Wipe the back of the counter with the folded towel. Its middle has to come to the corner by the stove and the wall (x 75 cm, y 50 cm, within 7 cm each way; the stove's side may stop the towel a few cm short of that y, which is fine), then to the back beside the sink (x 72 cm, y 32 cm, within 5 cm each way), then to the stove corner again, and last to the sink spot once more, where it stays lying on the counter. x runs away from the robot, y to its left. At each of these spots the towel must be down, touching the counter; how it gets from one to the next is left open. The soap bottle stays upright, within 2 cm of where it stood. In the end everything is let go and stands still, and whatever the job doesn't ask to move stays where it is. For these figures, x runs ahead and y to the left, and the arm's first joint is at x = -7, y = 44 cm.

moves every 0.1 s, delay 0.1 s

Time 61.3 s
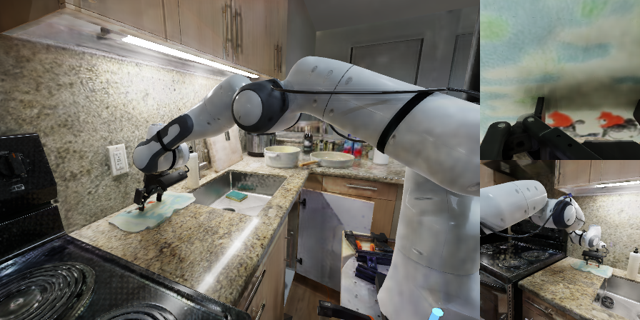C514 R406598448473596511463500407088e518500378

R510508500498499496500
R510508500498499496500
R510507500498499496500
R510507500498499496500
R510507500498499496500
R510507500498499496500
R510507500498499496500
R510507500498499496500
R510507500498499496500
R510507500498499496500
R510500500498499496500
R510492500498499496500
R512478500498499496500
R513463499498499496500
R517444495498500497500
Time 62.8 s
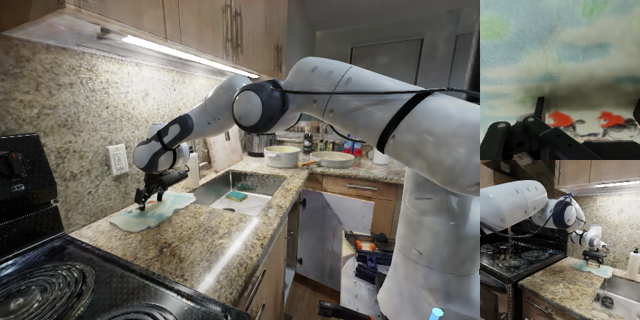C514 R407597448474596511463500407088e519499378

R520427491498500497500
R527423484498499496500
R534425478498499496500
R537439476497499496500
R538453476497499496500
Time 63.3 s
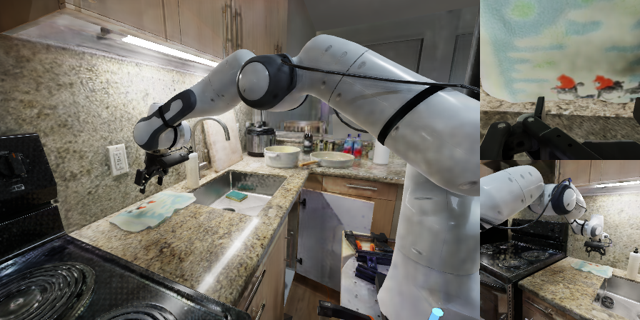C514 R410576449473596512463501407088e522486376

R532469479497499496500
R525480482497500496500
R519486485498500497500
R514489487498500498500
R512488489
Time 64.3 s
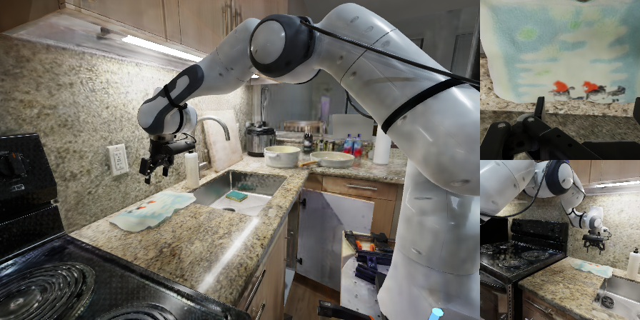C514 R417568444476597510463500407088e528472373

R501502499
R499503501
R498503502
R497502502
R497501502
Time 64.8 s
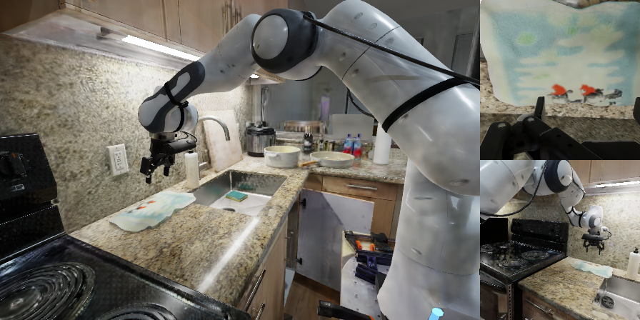C514 R419568443477597509463500407088e528471372

R497501503
R497501502
R497501502
R497501502
R497501503
R497501502
R497501502
R498501501
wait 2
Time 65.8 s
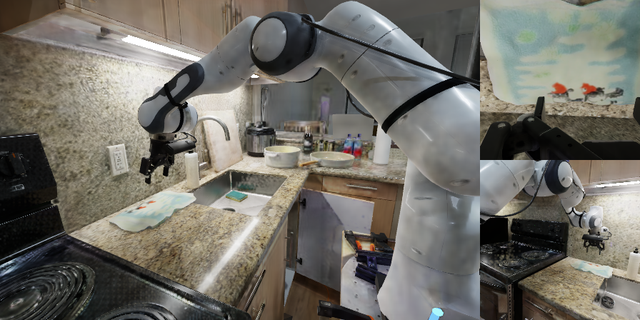C514 R418568444476597509463500407088e528472373

hold
hold
hold
hold
hold
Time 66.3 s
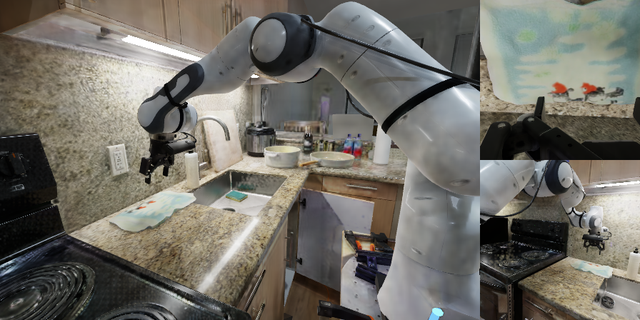C514 R418568444476597509463500407088e528472373

done
